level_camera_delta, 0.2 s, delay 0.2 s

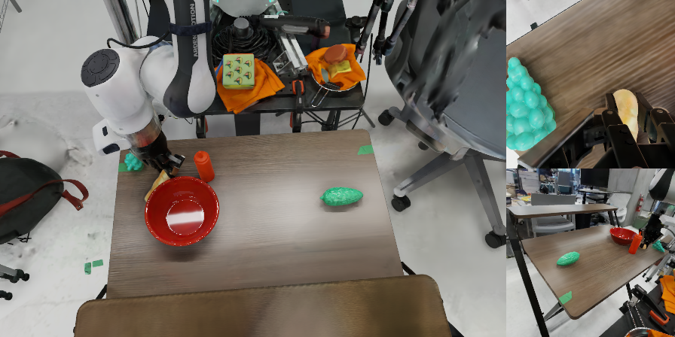R -197 799 392, 12 99 -6, 90 -14 -40, 24. Camera 816, 1 89 45, 100 -1 0

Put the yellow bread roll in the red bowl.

R500497503500500500476
